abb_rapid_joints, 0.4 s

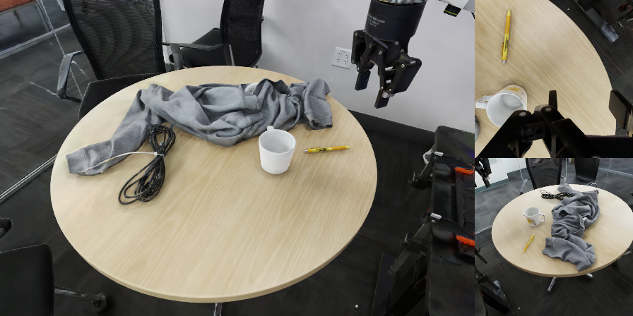R joints 10 -17 -2 -148 -3 128 -35, 400 48 292, -5 -3 -100, -69 73 1, 58. Camera 410 588 604, 31 -63 -71, -90 -44 0
MoveAbsJ [9.7,-17.3,-2.1,-148.2,-3.1,128.1,-34.6], vmax, fine, tool0;
g_MoveTo 58.1;

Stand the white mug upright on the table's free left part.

MoveAbsJ [10.5,-2.7,-4.2,-142.3,-3.9,140.2,-50.2], vmax, fine, tool0;
g_MoveTo 51.5;
